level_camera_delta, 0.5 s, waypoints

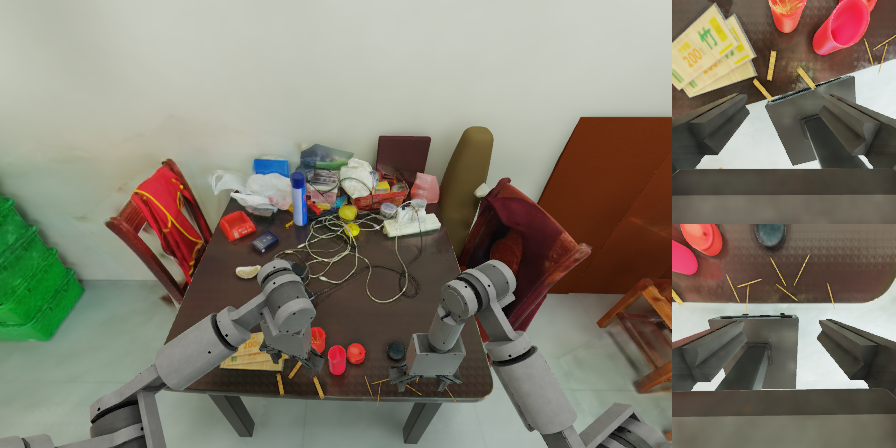R 187 769 283, 0 100 0, 100 0 1, 74. L -103 767 329, 0 100 0, 94 1 -34, 74. Base. Camera 900, 0 68 73, 100 0 0

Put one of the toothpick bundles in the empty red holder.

R500500500500500500500 L500500500 B508501500
